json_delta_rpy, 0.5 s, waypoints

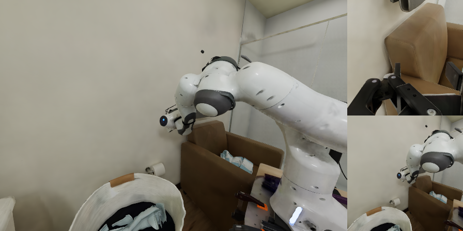R 693 -251 144, 22 -93 -31, -97 -23 1, 66. Camera 111 537 446, 65 -73 -22, -74 -67 1

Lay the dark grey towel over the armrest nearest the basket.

{"arm": {"position": {"x": 64.7, "y": -179.8, "z": 2.2}, "rotation": {"roll": -13.2, "pitch": -3.3, "yaw": 6.3}}}
